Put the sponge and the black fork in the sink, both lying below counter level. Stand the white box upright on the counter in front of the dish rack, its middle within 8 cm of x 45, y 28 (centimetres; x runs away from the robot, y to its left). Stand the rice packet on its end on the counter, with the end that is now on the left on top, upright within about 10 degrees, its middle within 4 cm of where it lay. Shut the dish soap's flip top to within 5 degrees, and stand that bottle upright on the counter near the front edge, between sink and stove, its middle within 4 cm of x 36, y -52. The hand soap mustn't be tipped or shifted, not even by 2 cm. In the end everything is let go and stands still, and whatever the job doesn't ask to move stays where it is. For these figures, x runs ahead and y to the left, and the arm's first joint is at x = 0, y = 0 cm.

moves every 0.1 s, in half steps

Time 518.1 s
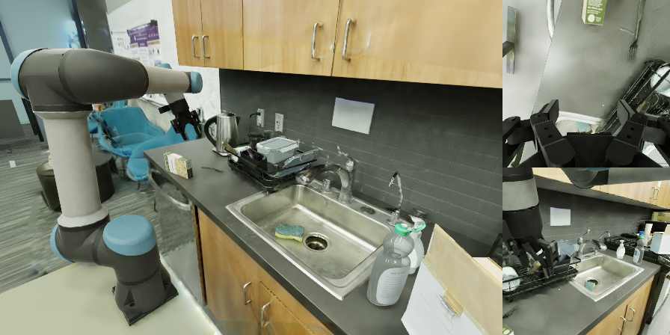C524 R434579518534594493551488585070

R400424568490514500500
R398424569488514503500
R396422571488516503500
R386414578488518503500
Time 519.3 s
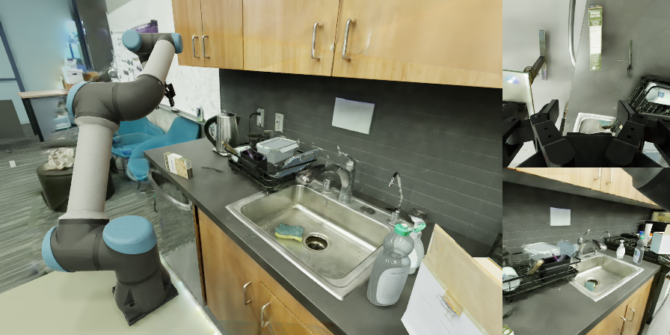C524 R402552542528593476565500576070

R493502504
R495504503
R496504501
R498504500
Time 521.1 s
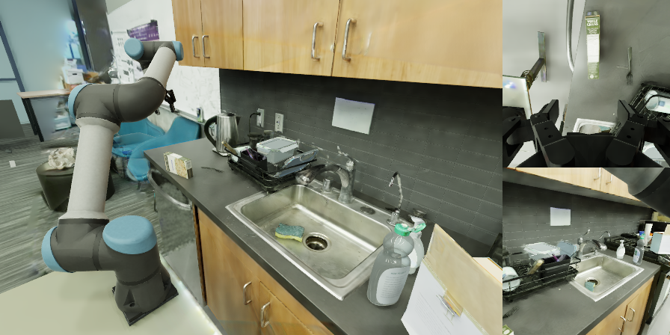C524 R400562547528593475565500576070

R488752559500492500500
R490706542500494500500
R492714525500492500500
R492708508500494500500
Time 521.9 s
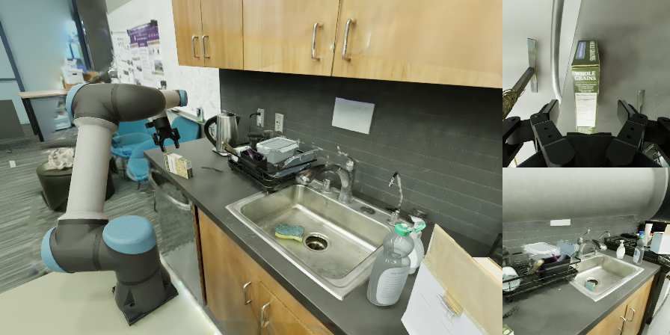C524 R398609552529593477562500579070

R499536494
R499518496
R500508498
R500504498
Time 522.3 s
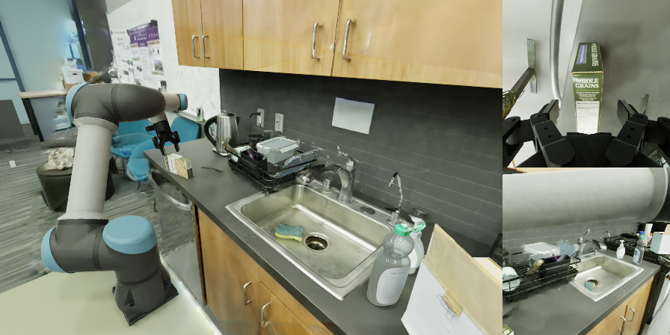C524 R398612552529593477561500579070

hold
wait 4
R503510497
R507520494
R509528494
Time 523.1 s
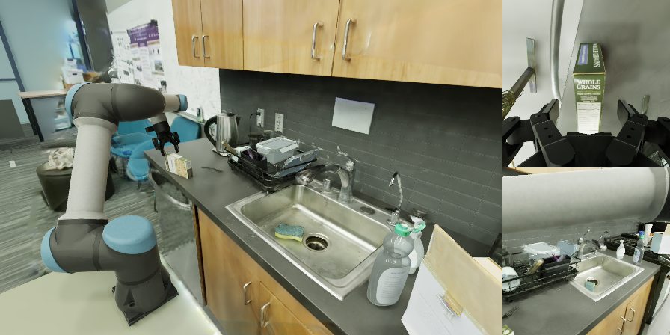C524 R398614551529593477561500579070

R512534491
R515538492
R516540492
R518540491
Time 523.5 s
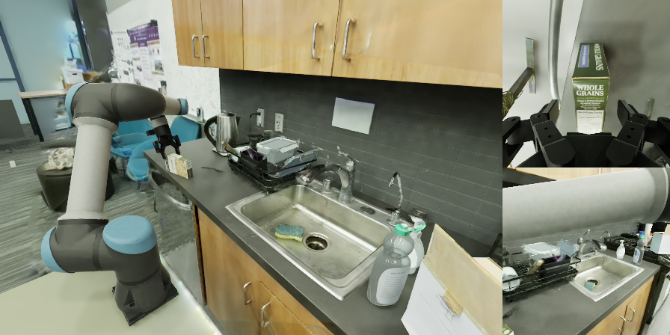C524 R399618550529593477561500579070

R518542491
R516536492
R515532492
R511522495500500500460
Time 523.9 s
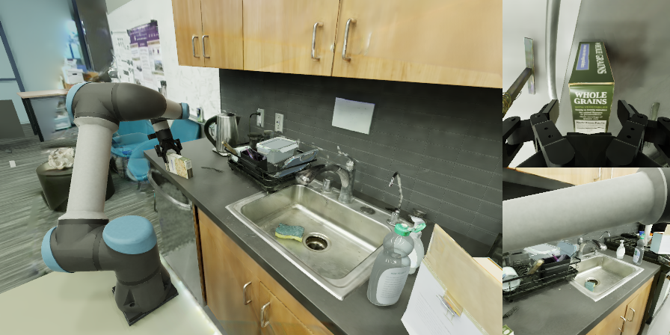C524 R401622549529593477561500579070

R509512496500500500460
R508506498500500500460
R506502500
R506500500500500500460
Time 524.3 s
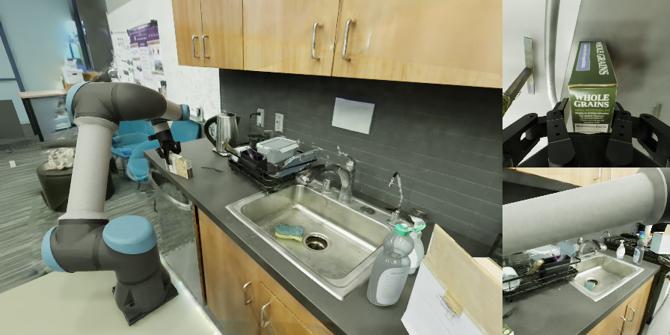C524 R401623549530593477561500580038

R504498501500500500460
R504498501500500500469
R504498501500500500470
R504490499503500503473
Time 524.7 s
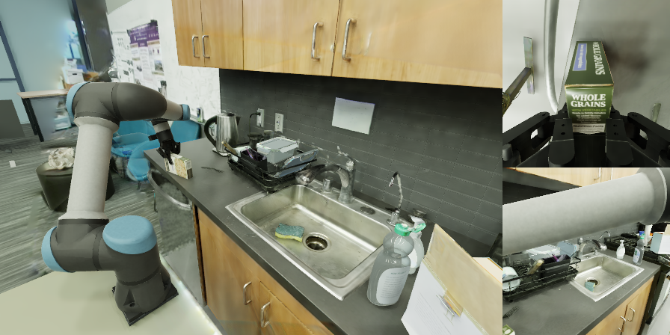C524 R402623549530593477561500580026

R502482500506502507474
R502468500515502517473
R502456500521504526490
R501448498527506534490
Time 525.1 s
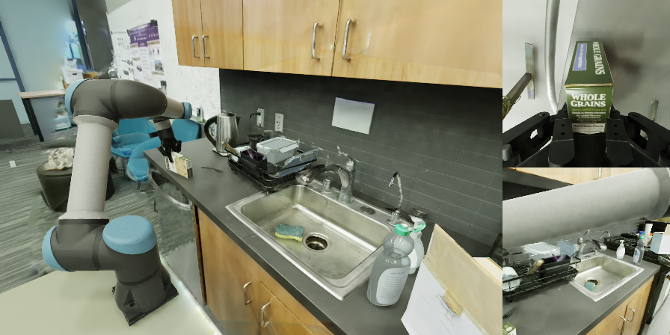C524 R402620549524595481561500579027

R501446498533506541490
R501446498536506547490
R503448497539506548490
R503452495541506548490
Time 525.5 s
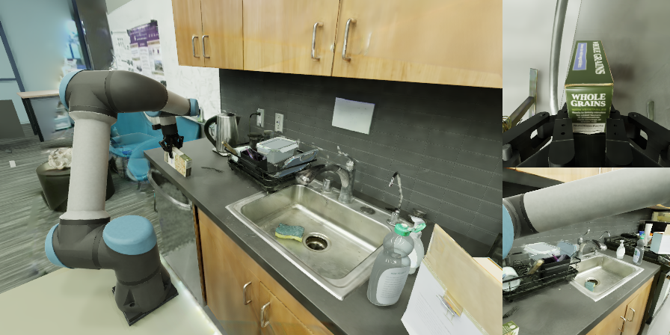C524 R403614548506600495564500577027

R505454495541506549490
R505458495541508549490
R505462495541508549490
R505466495543508547490
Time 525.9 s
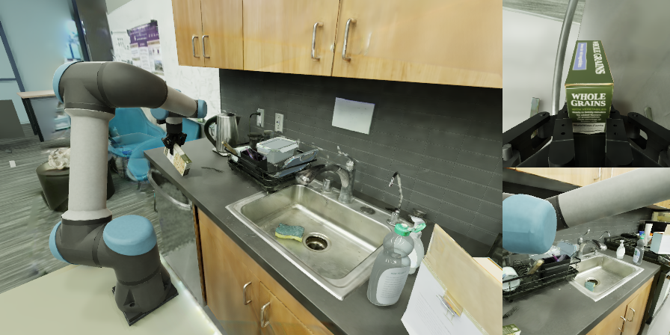C524 R404609548486598512566501575026

R504470493543506547490
R504474493543506547490
R504478493545506547490
R506484492545506547490
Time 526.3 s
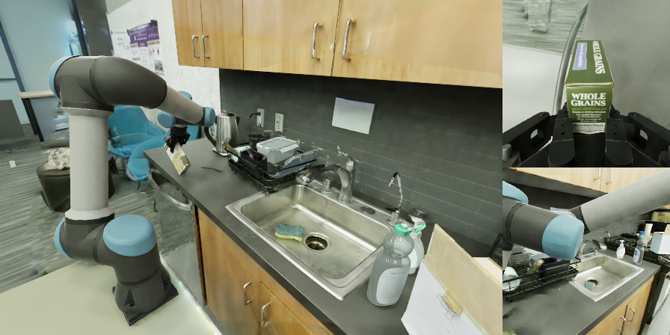C524 R405606547468590530568500573027

R506488490545506547490
R506494490545506547490
R506498490545506547490
R506504490544508545490
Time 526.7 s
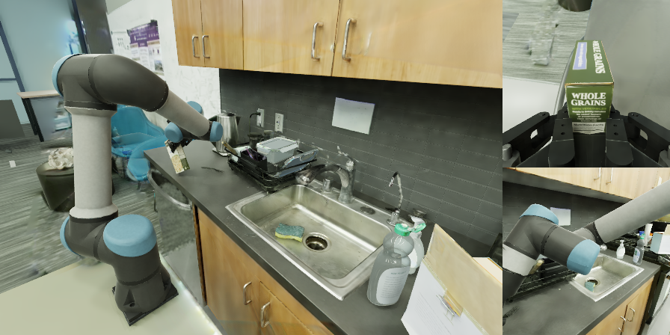C524 R406606546455577544570500571027

R505508488544508545490
R505514488546508544490
R505520488546506544490
R503522489541506541490
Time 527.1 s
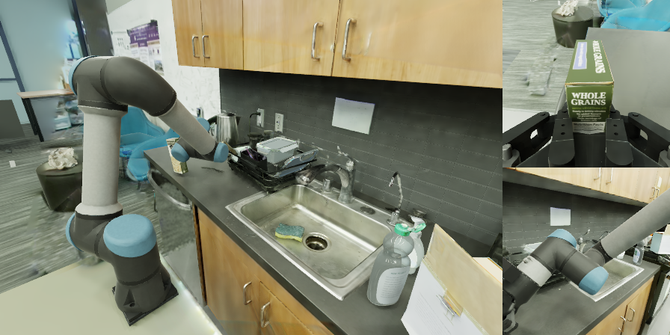C524 R408607545443555561573500569027

R501524487538504538490
R500524490526502529490
R498522490517502518490
R497520495509500510490
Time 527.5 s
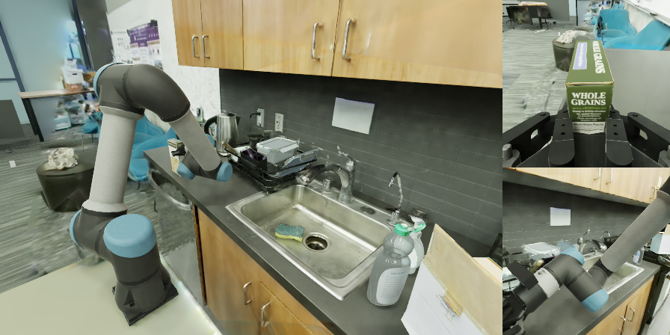C524 R408609544438540568574500567026

R497518497503500505490
R498514499
R498512499
R498512499499500502534
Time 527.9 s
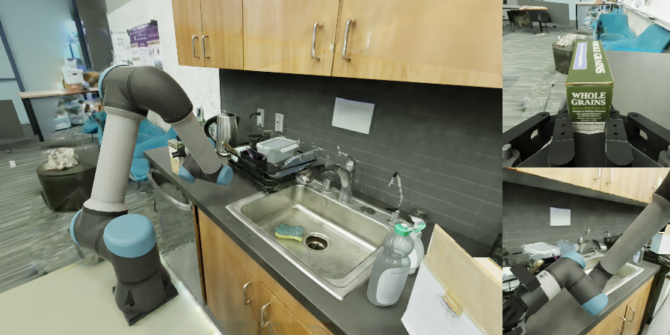C524 R408610544438538569574499567026

R498510499499500502534
R497510497499500502534
R497510497499500502534
R509500485499500502529
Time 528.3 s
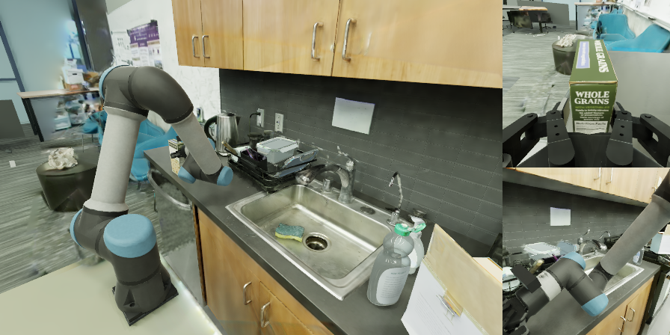C524 R408610544438537569574499567045

R520486474499500502515
R535470458
R546454445
R554444437
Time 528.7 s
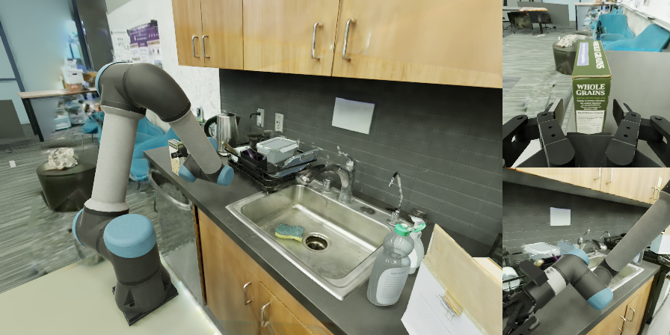C524 R412607540438537569574500567060

R559438432
R564434433494496491500
R568430435488494484500
R559440454479490474500
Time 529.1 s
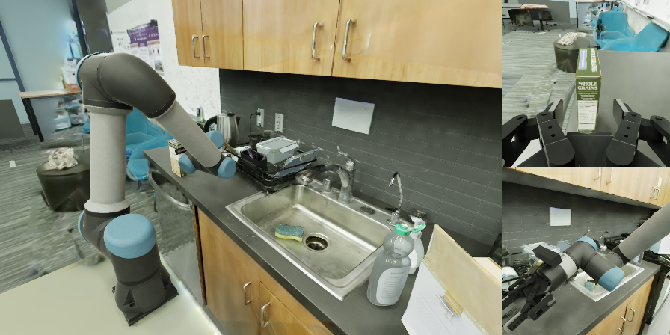C524 R420600532438541567574500568060

R549452473473488466500
R541462490468486461482
R535468501467486457482
R535470508467486457472
